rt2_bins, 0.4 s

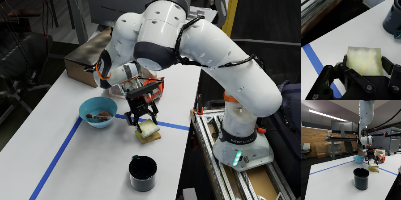R 184 294 64, -61 -32 -72, -49 87 2, 80. Camera -671 390 987, 74 -9 -66, -12 -99 0

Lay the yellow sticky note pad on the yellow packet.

0 128 128 117 127 129 129 139
